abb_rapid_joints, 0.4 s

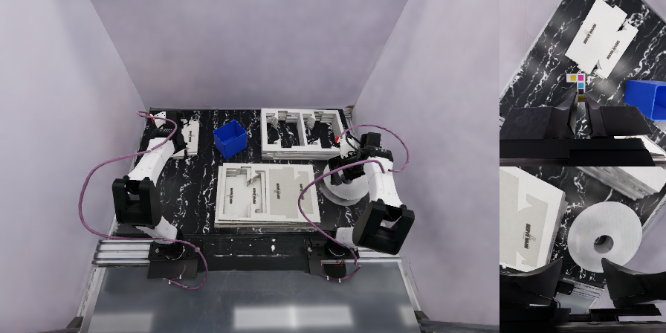R joints -16 75 61 -57 -16 -36, 261 -353 139, 39 17 -91, 39 -92 0, 88. L joints -4 90 74 -39 -26 -33, 383 336 161, 54 40 -74, 61 -79 2, 15. Camera -191 35 956, 52 -2 -85, 0 -100 2
T_ROB_R: MoveAbsJ [-16.4,75.4,60.6,-56.5,-16.4,-36.1], vmax, fine, tool0;
T_ROB_R: g_MoveTo 87.6;
T_ROB_L: MoveAbsJ [-4.3,90.1,73.8,-38.8,-26.3,-32.9], vmax, fine, tool0;
T_ROB_L: g_MoveTo 14.7;

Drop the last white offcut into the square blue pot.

T_ROB_R: g_MoveTo 87.8;
T_ROB_L: MoveAbsJ [-18.4,103.1,96.7,-46.7,-21.3,-24.0], vmax, fine, tool0;
T_ROB_L: g_MoveTo 0.0;
